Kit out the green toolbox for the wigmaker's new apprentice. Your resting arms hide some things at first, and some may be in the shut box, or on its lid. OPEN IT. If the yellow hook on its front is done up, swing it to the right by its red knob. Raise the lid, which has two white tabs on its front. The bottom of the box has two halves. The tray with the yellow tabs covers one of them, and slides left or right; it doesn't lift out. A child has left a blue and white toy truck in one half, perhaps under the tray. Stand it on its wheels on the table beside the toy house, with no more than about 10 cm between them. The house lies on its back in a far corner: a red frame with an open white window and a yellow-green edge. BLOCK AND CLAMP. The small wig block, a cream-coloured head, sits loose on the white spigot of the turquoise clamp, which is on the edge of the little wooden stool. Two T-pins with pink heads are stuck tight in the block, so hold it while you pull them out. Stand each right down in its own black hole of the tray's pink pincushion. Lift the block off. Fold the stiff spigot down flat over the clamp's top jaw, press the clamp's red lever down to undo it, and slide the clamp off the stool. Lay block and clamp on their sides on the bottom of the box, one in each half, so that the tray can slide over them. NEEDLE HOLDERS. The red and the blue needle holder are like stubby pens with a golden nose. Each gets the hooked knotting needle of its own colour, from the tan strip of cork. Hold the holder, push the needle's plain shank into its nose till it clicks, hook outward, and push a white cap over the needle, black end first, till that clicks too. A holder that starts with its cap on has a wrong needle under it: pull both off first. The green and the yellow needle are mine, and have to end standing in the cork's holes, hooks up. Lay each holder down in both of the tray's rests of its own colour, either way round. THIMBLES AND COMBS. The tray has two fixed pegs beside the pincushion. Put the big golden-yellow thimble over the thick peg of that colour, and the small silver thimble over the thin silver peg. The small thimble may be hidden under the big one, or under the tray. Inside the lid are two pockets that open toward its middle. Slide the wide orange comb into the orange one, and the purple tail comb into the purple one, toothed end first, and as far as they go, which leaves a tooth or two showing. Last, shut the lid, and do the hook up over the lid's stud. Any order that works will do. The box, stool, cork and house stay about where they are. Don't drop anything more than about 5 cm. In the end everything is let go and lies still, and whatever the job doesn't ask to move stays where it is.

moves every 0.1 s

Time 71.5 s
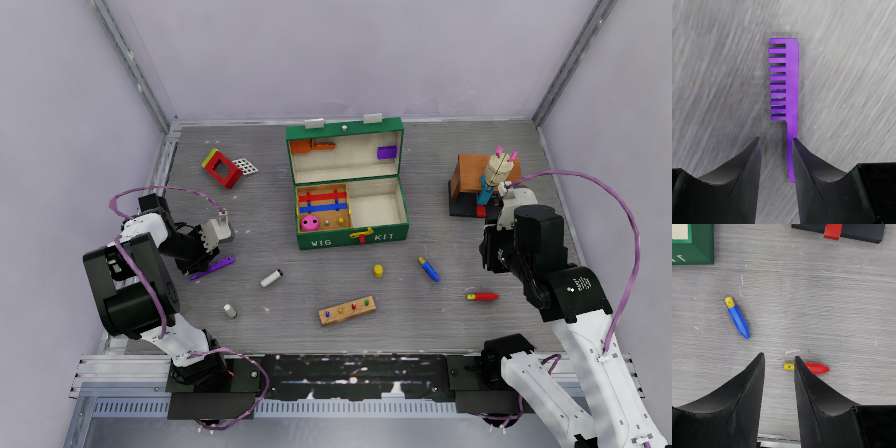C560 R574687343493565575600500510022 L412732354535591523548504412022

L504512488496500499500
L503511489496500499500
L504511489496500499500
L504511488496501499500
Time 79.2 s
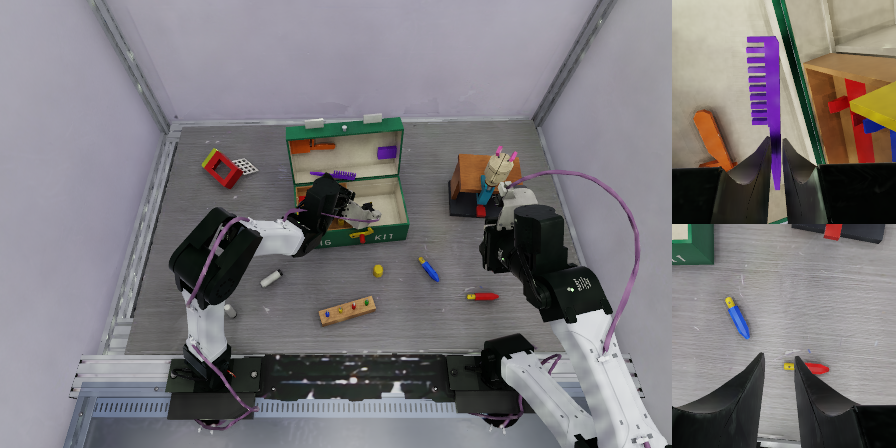C560 R574687343493565575600500510022 L490709404530535589481593469007

L488482523510489483494
L490480519509491485494
L492477516508493487494
L494473513508494489494
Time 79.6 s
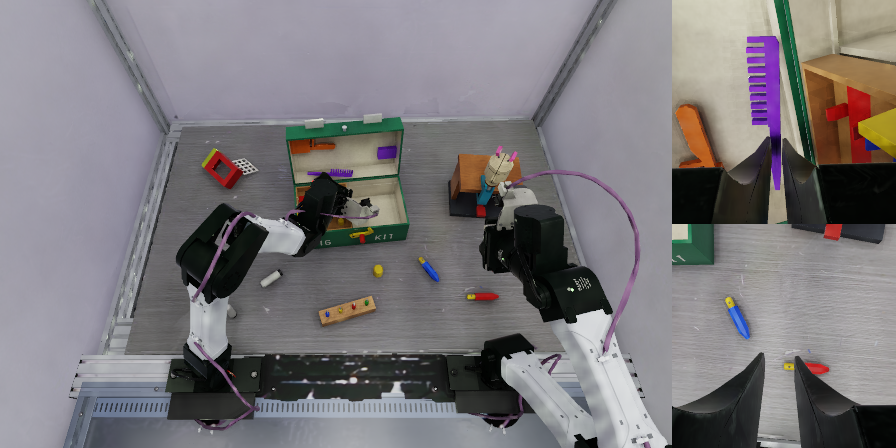C560 R574687343493565575600500510022 L489711406528532590488595470007

L495473512508495491494
L495474511508495491494
L495474511507495492494
L496476510507496493494
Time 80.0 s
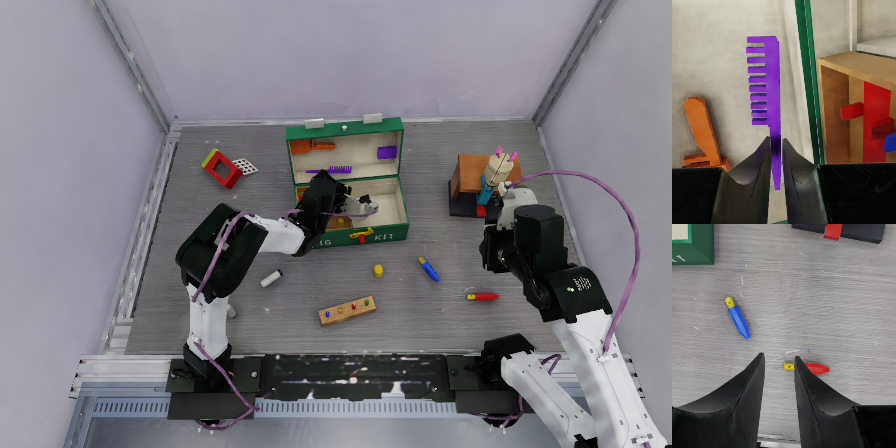C560 R574687343493565575600500510022 L488709407527529592493596472007

L498480508505497495494
L500484505504499496494
L501490502502500498494
L501494500
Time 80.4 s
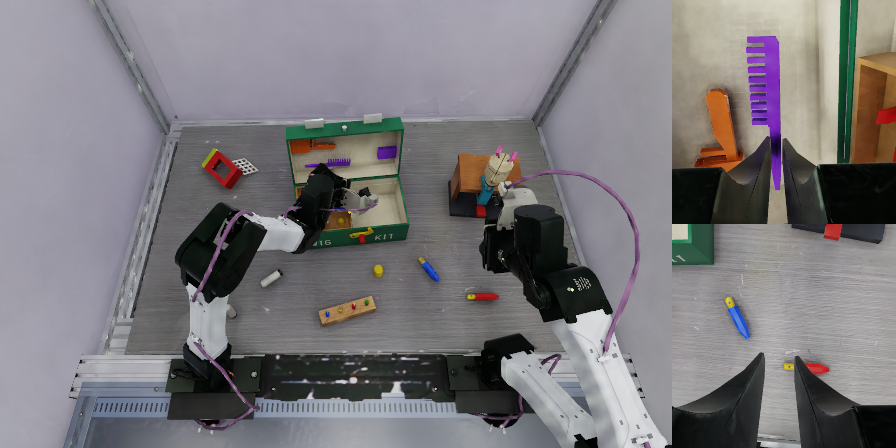C560 R574687343493565575600500510022 L487706409526525593497597475007

L501496500
L501497500
L501497500
L500498499
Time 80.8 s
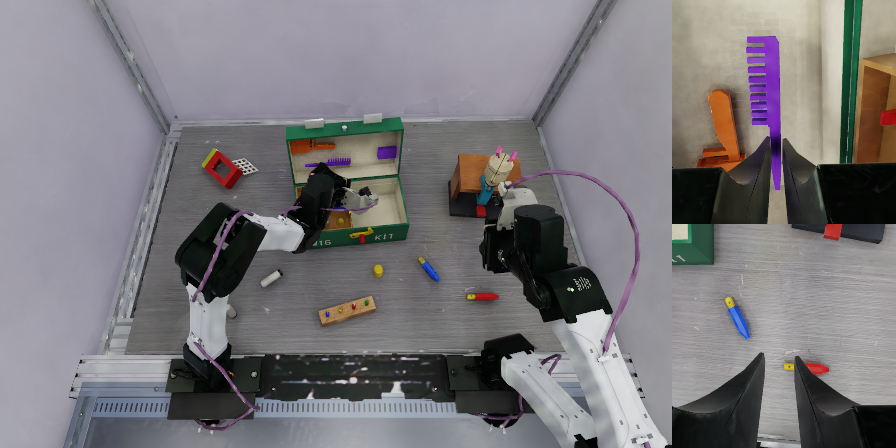C560 R574687343493565575600500510022 L487705409526524594497597476007

hold
hold
hold
hold
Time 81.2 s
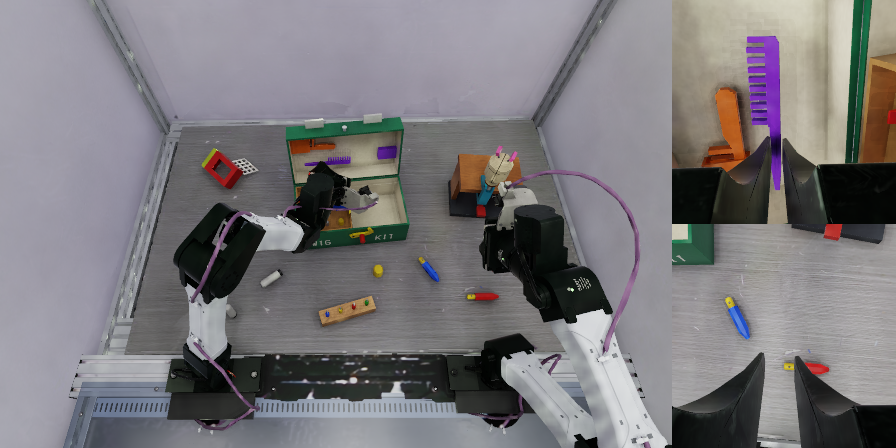C560 R574687343493565575600500510022 L487704409526523594498597476007

L500503499
L500503499
L500502500
hold
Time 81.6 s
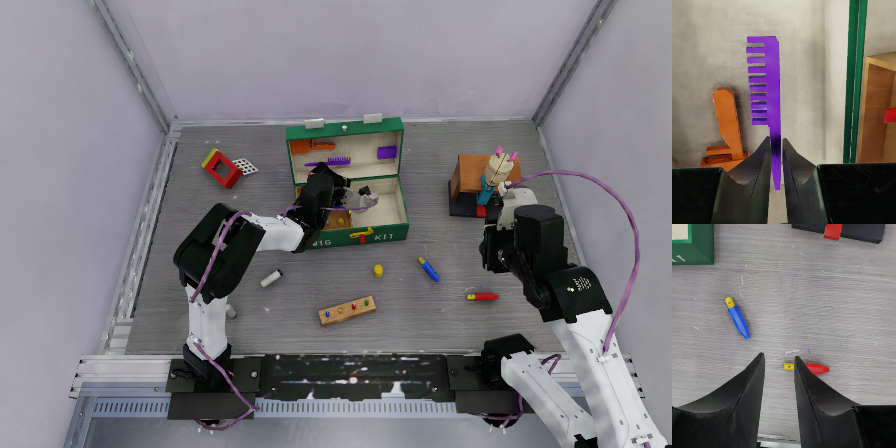C560 R574687343493565575600500510022 L487704409526524594497597476007

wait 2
L510503503501499500494
L519506505502498500494
L529507509
L535513510
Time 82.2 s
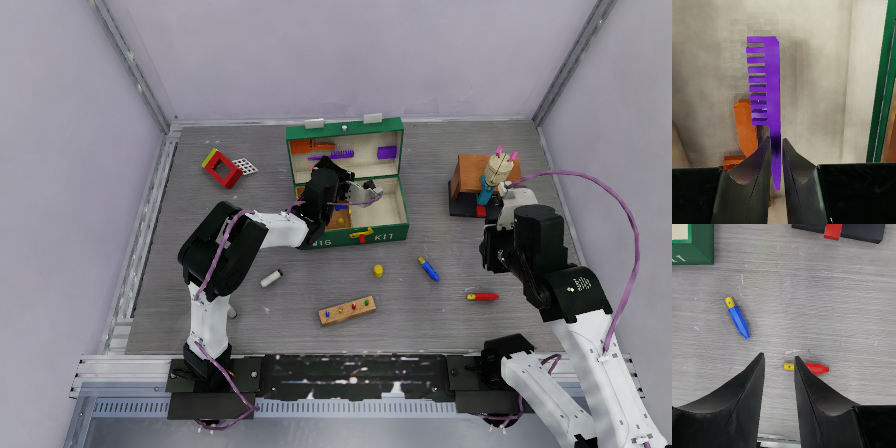C560 R574687343493565575600500510022 L491701412525521595499598479007

L536519507
L532520506497499502494
L524520505496498502494
L519521503496498502494
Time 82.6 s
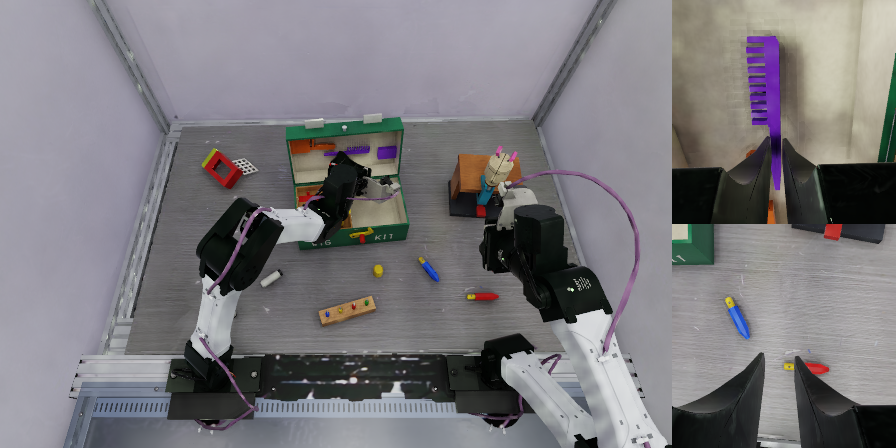C560 R574687343493565575600500510022 L500701415526519595499598480007

L515522501496498502494
L514523500496498502494
L511523498496499501494
L509522497496499501494
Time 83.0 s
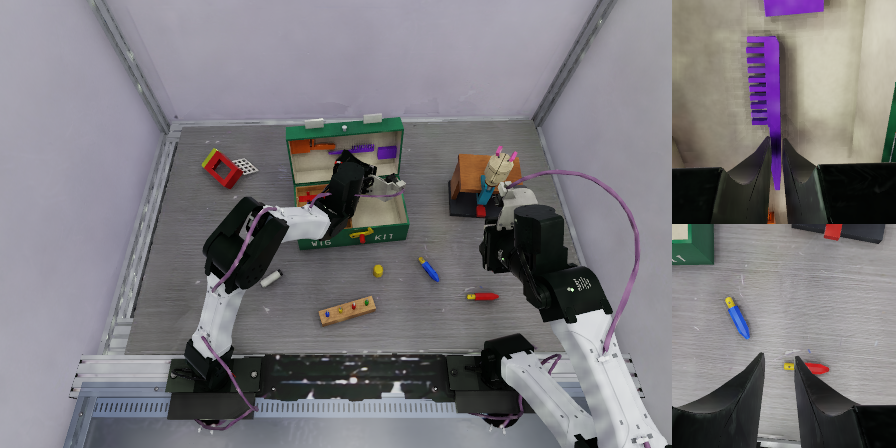C560 R574687343493565575600500510022 L503701416525520595499598480007

L506521497496499501494
L506520497497499501494
L506520497497499501494
L506519497
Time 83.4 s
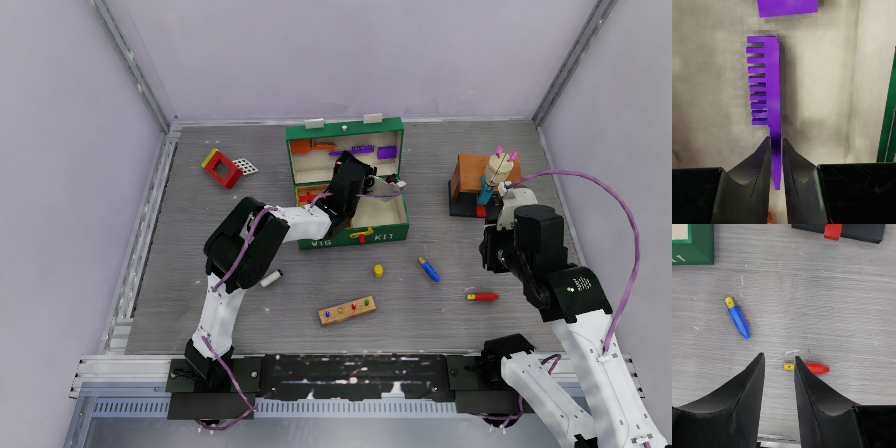C560 R574687343493565575600500510022 L503703416524521595498598479007

L506518497
L503511498
L501503500
L499497501
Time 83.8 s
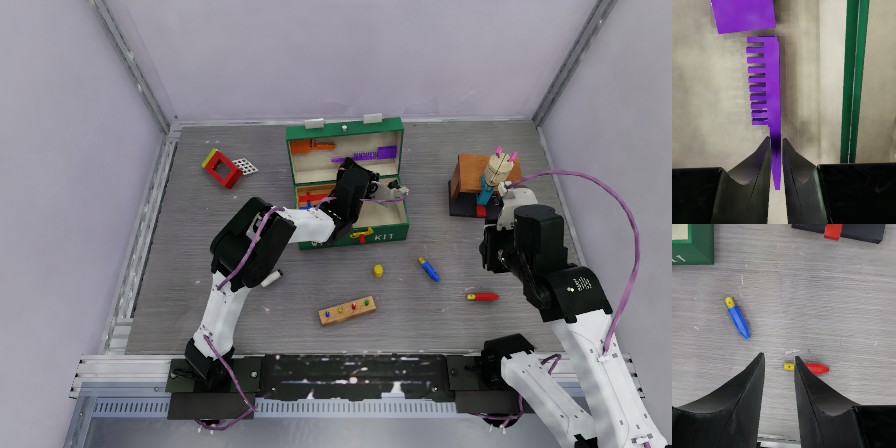C560 R574687343493565575600500510022 L504707415524524594497597476007

L499496501
L499497500
L499498500
L499498500
L499498500
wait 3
L501498500
L502498499
L502498499
L501498500
L504498500
L506497501
L506497501
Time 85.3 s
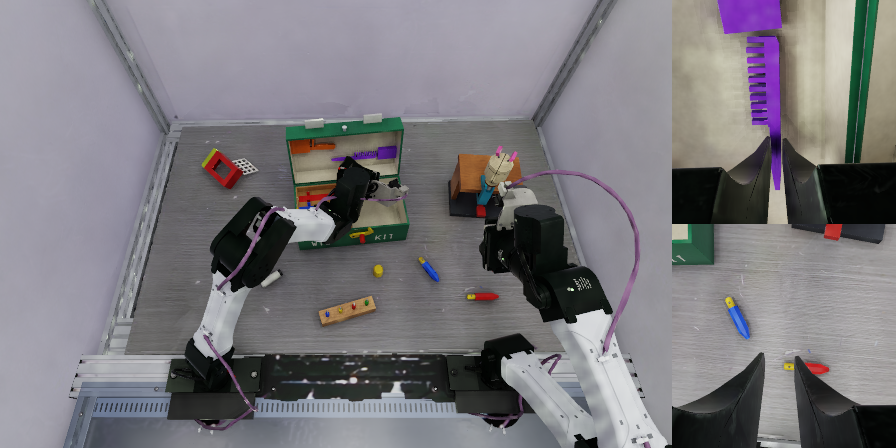C560 R574687343493565575600500510022 L505706415523523595498597477007

L505499500
L503503499
L502505499
L502504499
L502504499
L505504500
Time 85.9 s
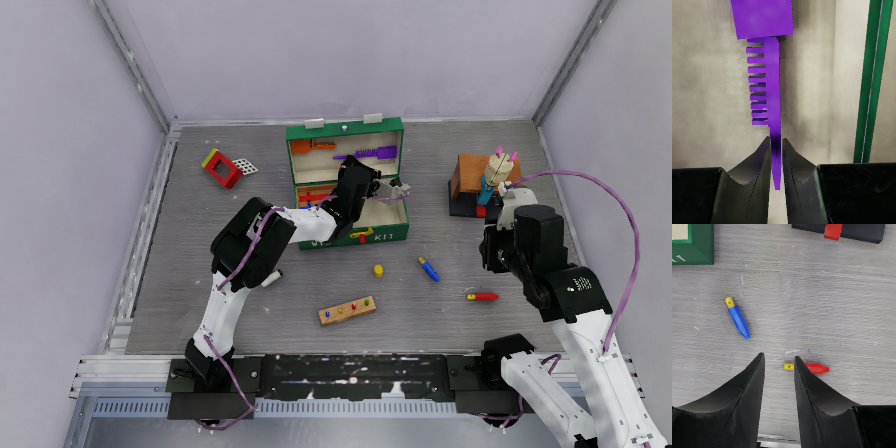C560 R574687343493565575600500510022 L505705415523522595499597477007

L509504501
L507504501
L505505501
L502504500
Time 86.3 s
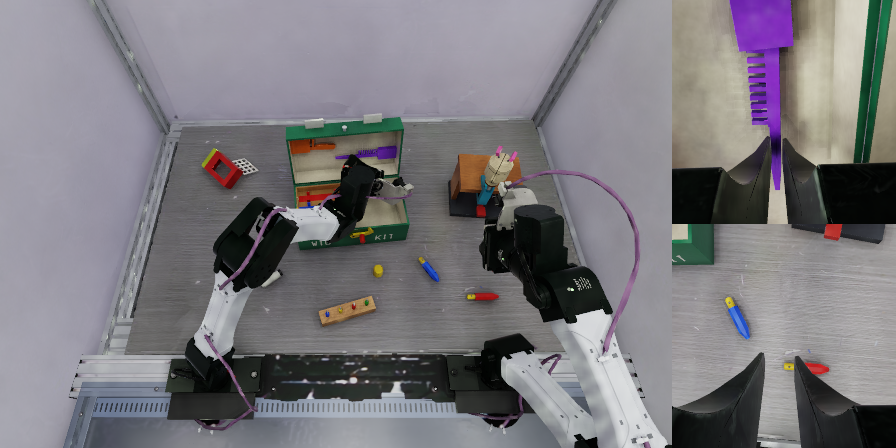C560 R574687343493565575600500510022 L507705415523522595498597477007

L502504500
L502504500
L502504500
L502504500
L501504500
L500503500
L500502500
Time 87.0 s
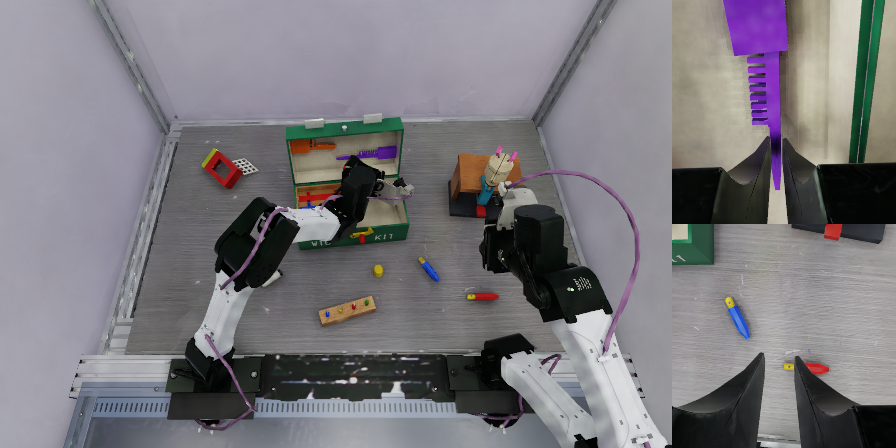C560 R574687343493565575600500510022 L508706415523523595498597477007

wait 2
L509501501501501499494
L518502502502501498494
L525503502503501497494
L526504501504501496494
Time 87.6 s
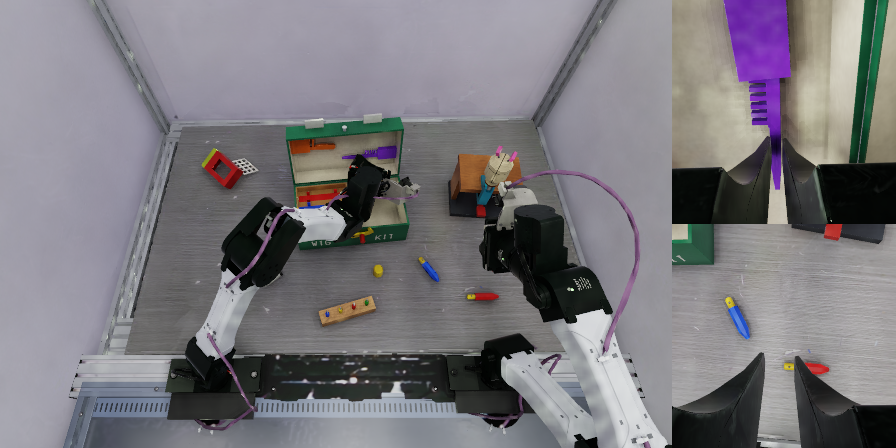C560 R574687343493565575600500510022 L512706416523521595500598479007

L522503501503501497494
L523503501503503497494
L518502500502503498494
L511502499501502498494
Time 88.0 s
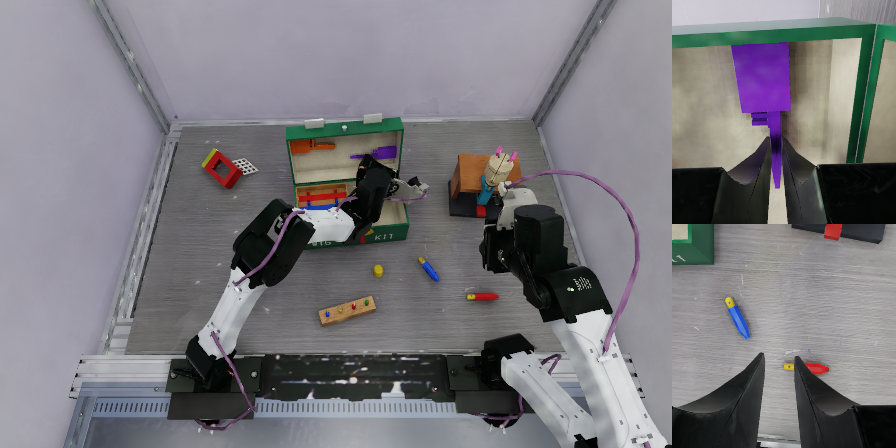C560 R574687343493565575600500510022 L517707417523517596502598482007

L506501498
L505502498
L505501498
L505501498
L504501498
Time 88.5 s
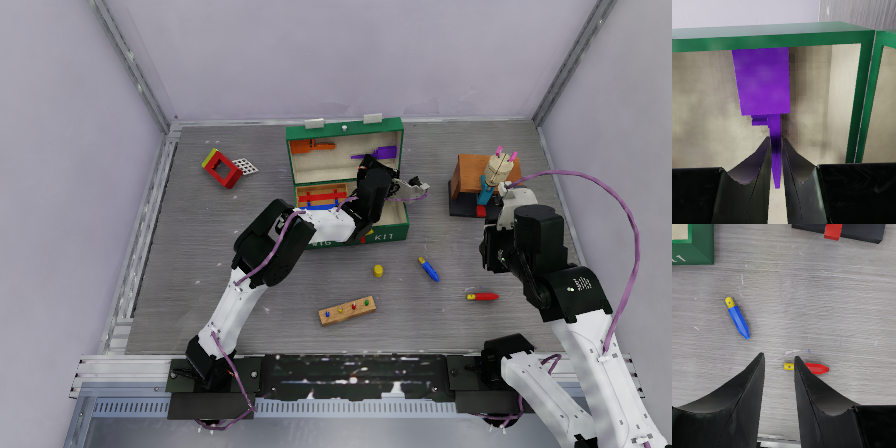C560 R574687343493565575600500510022 L517707417524517596503598482007

L504501498
L503501498
L503501498
L503501498
L503501498
L503501498
L503501498
L503501498
L502501499
L502501499
L502501499
L502501499
L502501499500502501514
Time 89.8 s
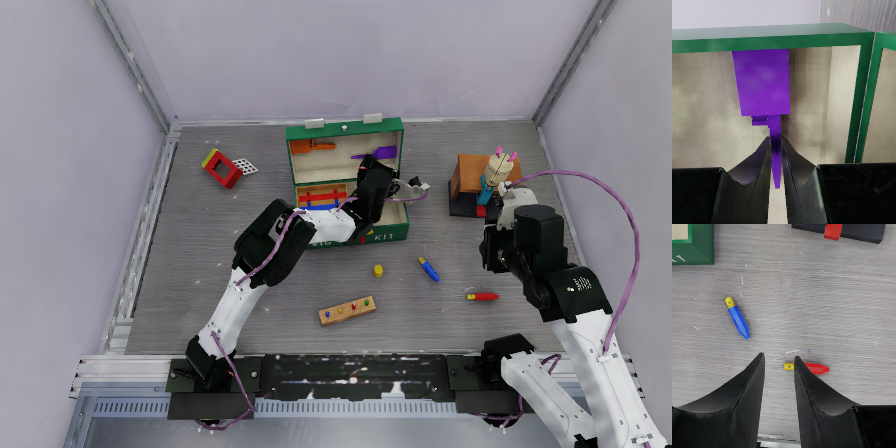C560 R574687343493565575600500510022 L517707417524517596503598482007

L502501499500502501508
L502501499500501501506
L495500502
L485500508500495501500
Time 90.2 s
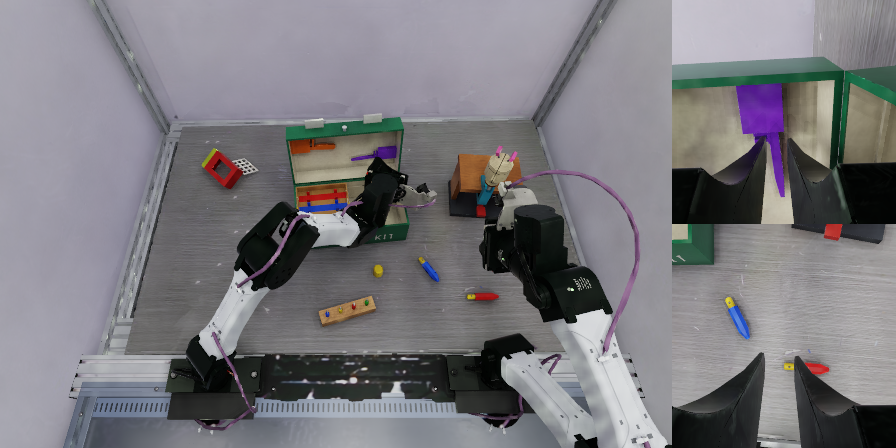C560 R574687343493565575600500510022 L523708414530517594502598481014

L483500509500495501500
L484499508500495501500
L487500506500496501500
L492500503
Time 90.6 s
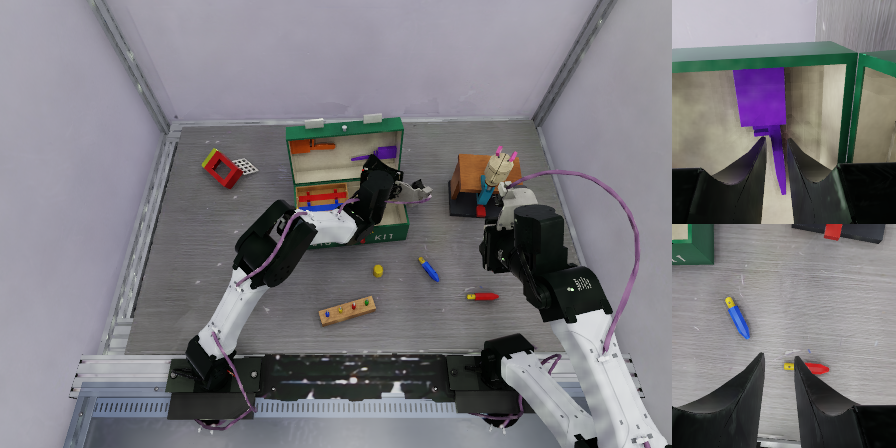C560 R574687343493565575600500510022 L520708416528517595503598481014

L497493493
L500487486
L498474481
L496456480
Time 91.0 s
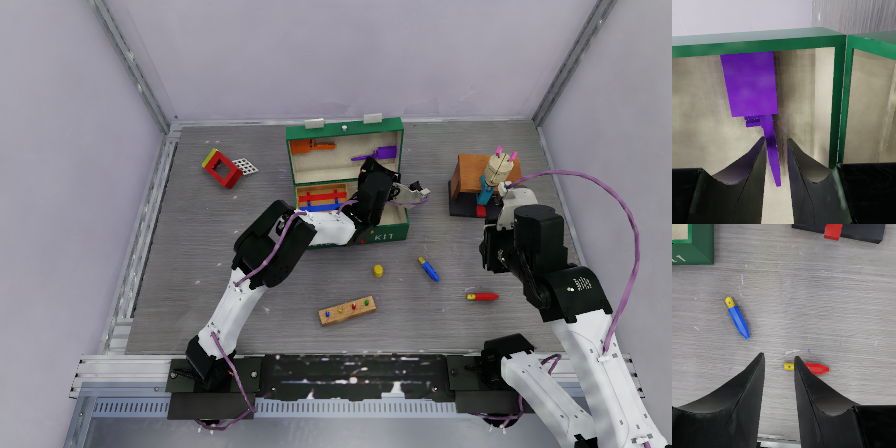C560 R574687343493565575600500510022 L518709415526519595500598480014

L489445474500501499500
L485436470500502497500
L484442468499503497500
L487453469497503498500
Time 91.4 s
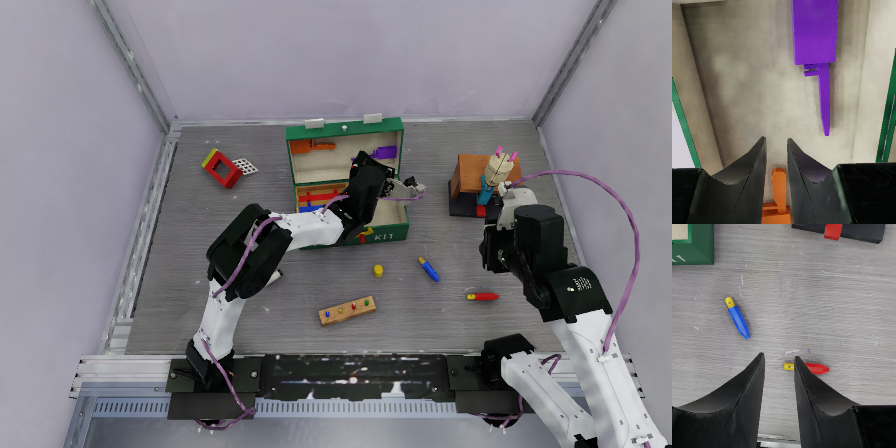C560 R574687343493565575600500510022 L512693408526519595501598480014

L492468470494505499500
L495482469491506500500
L497489465488508501500
L499489463485510500500
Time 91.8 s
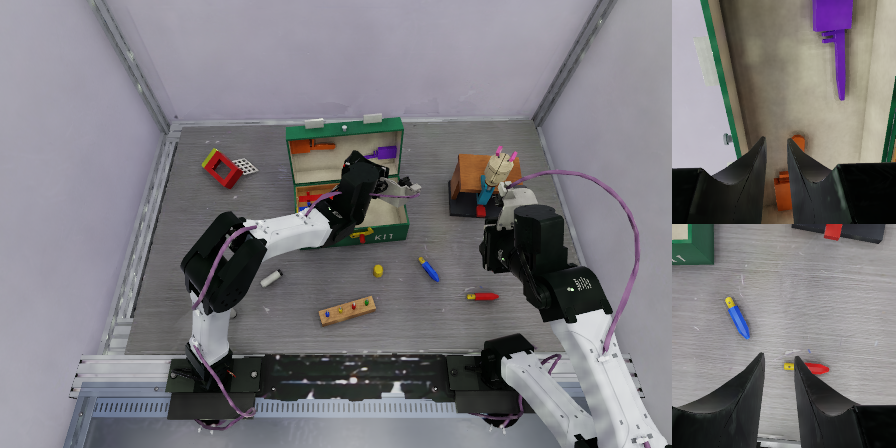C560 R574687343493565575600500510022 L508687402527525593498597474014

L502492457481512500500
L504497453478513500500
L505507448473513501500
L507517445470513502500
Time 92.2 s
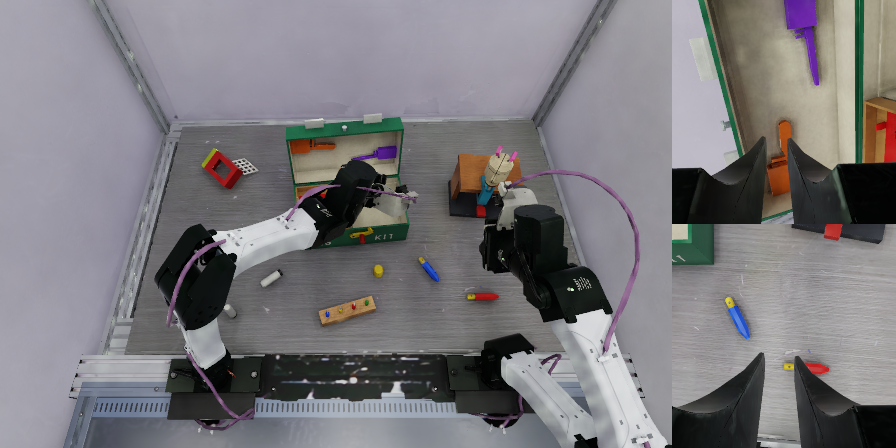C560 R574687343493565575600500510022 L507686391535542584494590458014

L507523443467512503500
L507520442465511502500
L506516439464509501523
L504514436463507501523
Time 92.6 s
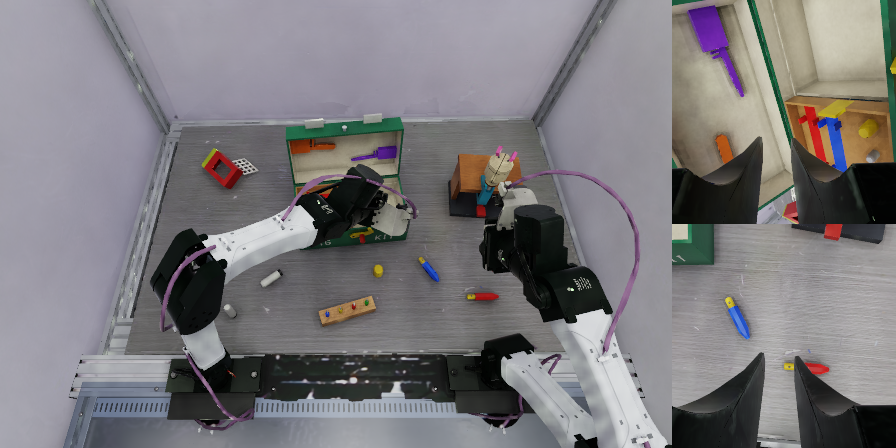C560 R574687343493565575600500510022 L508694379538567564485573433028

L501516431462505502517
L499519428460503504500
L500526426458501506500
L501532426456499509500
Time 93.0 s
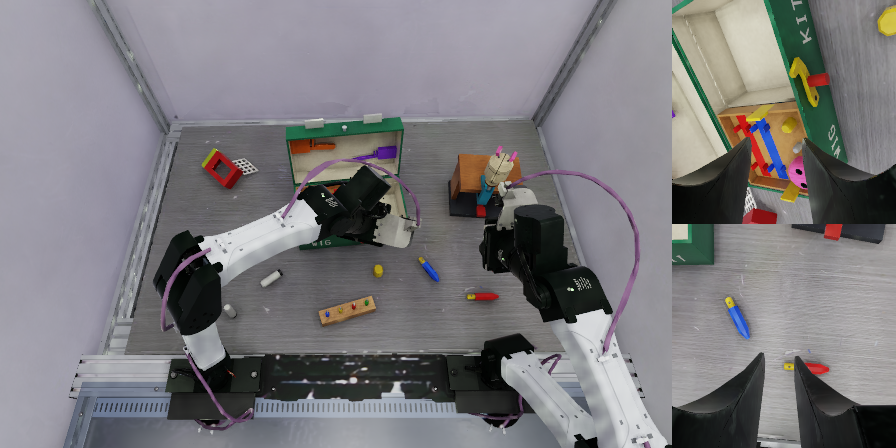C560 R574687343493565575600500510022 L509698364537584539481548414037

L509547434456497511500
L515556441456496513500
L523557460465496510500
L529553476474496507500
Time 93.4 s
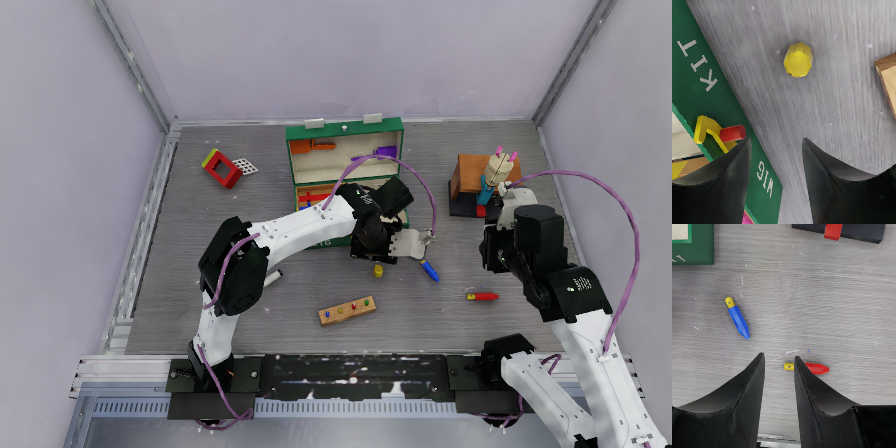C560 R574687343493565575600500510022 L514716354525596509481514403037

L525534485483498503500
L521517488489499500500
L514501487493500499500
L509493486494500498500
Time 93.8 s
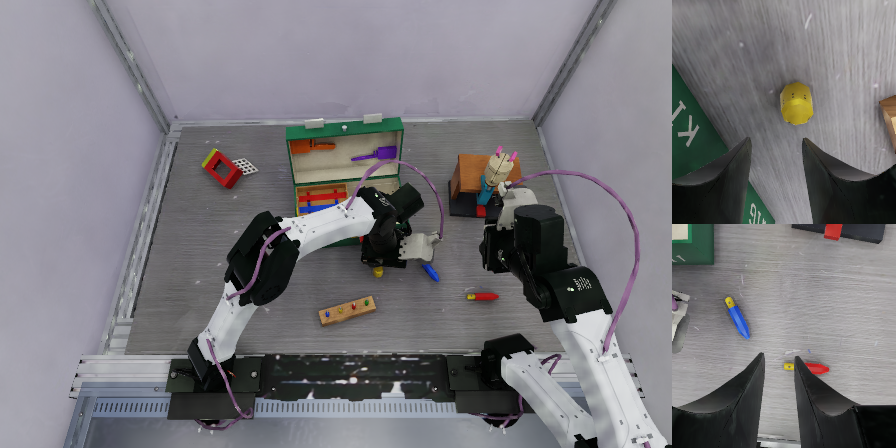C560 R574687343493565575600500510022 L519725354522597502483506402037

L507492486495500499500
L504495485494501500500
L504495485494501500500
L504495485494501500500
